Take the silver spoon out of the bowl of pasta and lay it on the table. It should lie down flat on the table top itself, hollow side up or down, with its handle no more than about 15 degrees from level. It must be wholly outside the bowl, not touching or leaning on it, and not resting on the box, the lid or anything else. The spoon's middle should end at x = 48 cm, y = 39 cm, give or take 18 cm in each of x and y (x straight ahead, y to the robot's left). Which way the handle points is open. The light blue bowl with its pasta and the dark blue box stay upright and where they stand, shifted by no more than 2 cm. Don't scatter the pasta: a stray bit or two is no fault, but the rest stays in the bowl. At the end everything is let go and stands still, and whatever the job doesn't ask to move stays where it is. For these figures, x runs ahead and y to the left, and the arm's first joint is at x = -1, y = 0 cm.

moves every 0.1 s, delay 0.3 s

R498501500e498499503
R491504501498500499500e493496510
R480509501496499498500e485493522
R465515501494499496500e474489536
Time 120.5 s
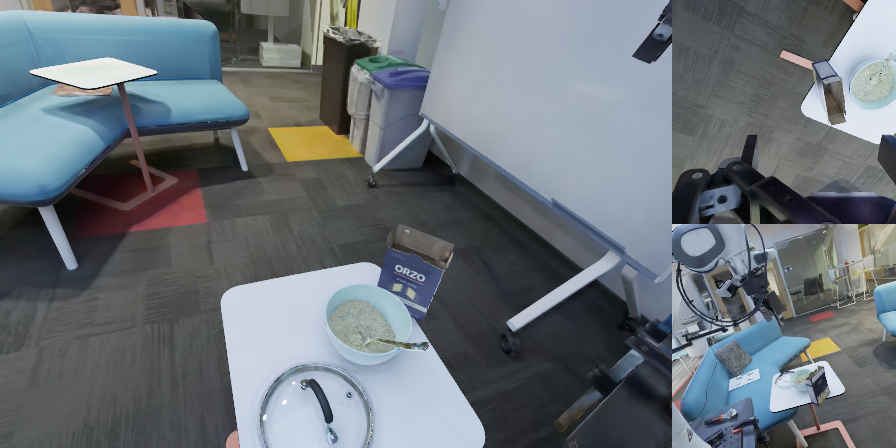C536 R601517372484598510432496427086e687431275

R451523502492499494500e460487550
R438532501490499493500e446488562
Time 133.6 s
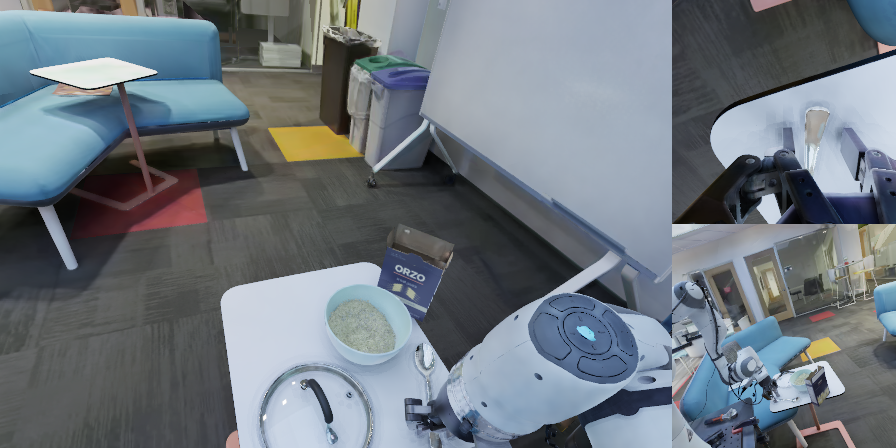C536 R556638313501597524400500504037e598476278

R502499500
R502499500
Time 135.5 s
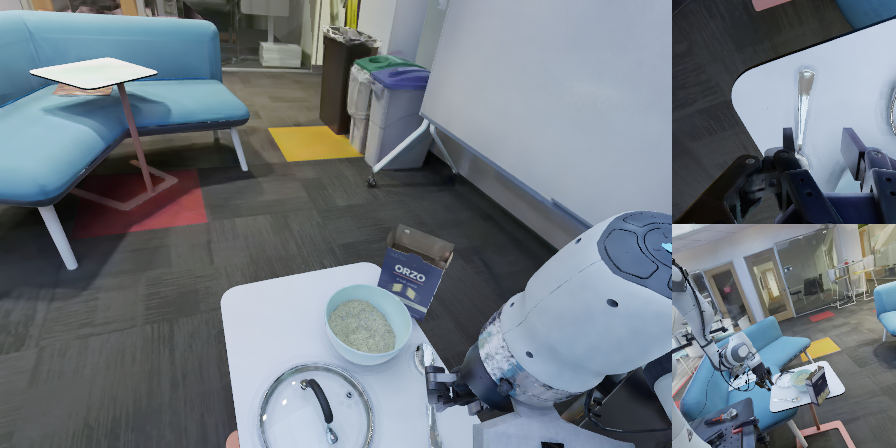C536 R556617312501597523400500504037e610457276

R500499500
hold
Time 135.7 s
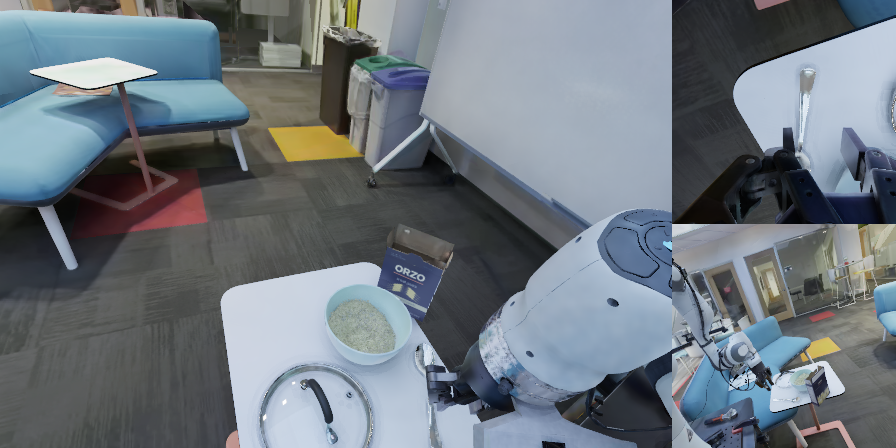C536 R556616312501597523400500504037e610457276

hold
hold
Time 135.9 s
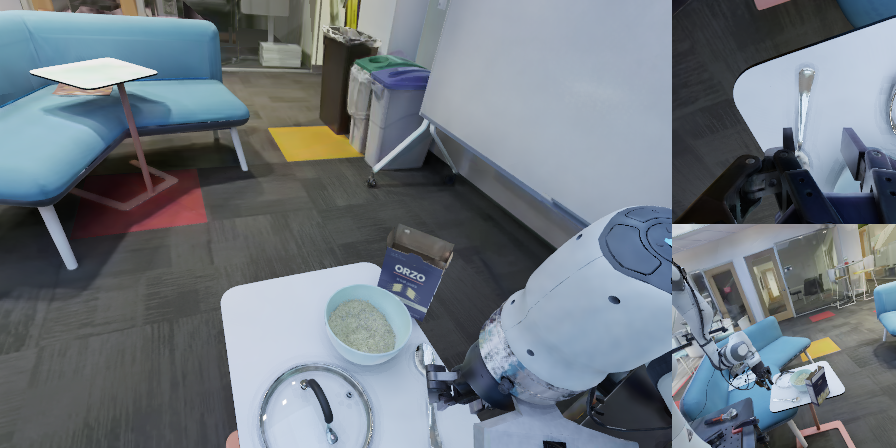C536 R556615312501597523400500504037e610457276

hold
hold
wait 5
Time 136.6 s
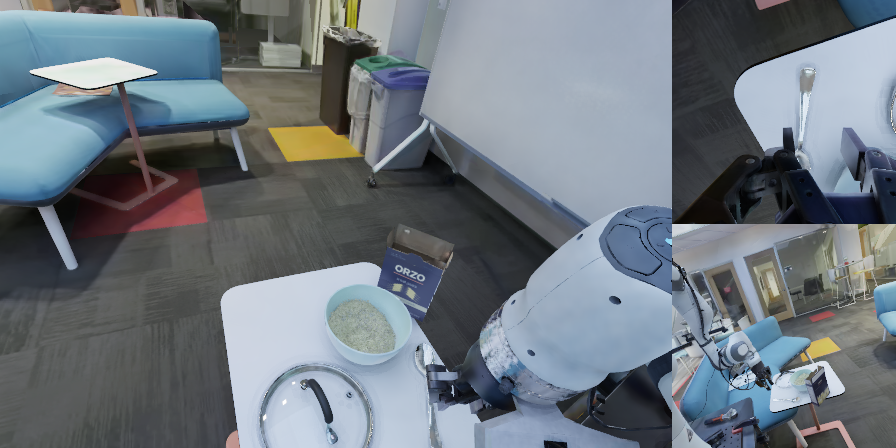C536 R556615312501597523400501503037e611457276

hold
hold
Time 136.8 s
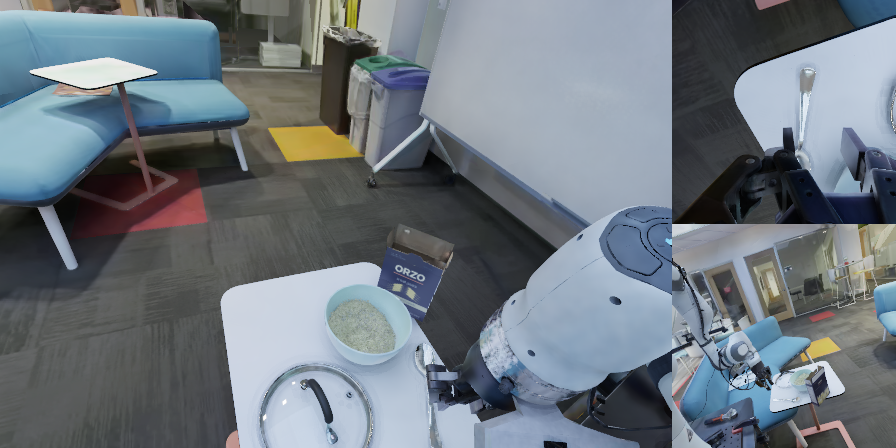C536 R556615312501597523400501504037e611457276

hold
hold
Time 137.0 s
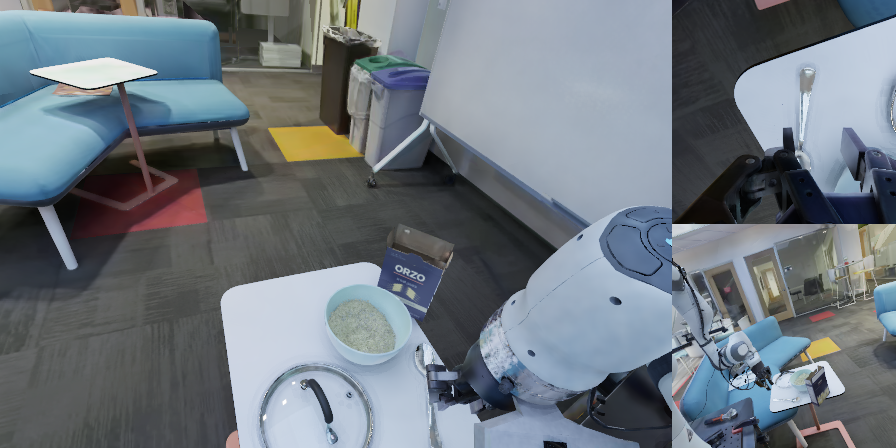C536 R556615312501597523400501504037e611457276

hold
hold
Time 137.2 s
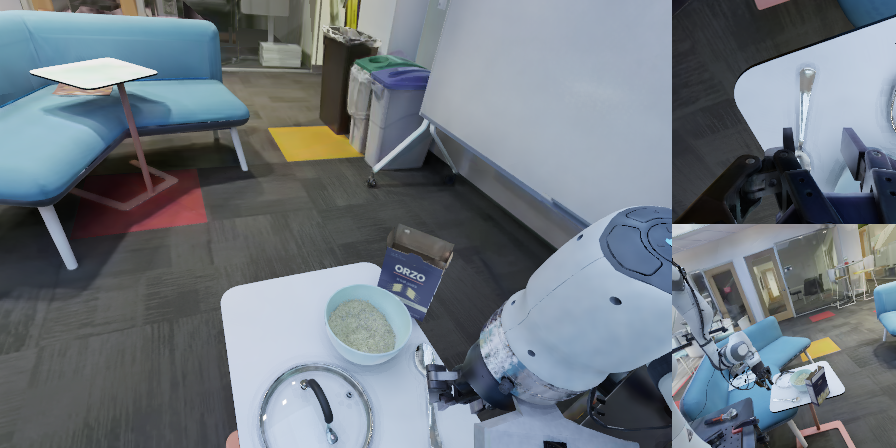C536 R556615312501597523400501504037e611457276

done
